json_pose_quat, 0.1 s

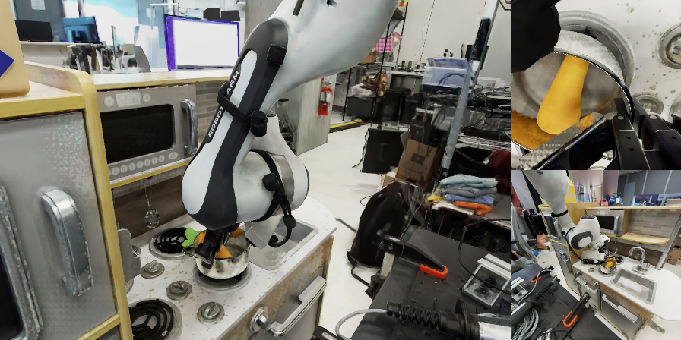R 653 50 135, 28 3 -96, -35 93 -7, 7. Camera 248 400 552, 59 -71 -37, -76 -65 4
{"arm": {"position": [0.653, 0.050, 0.135], "rotation": [0.143, -0.181, 0.973, -0.011], "gripper": 0.007}}

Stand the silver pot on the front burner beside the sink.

{"arm": {"position": [0.650, 0.051, 0.135], "rotation": [0.141, -0.181, 0.973, -0.009], "gripper": 0.028}}
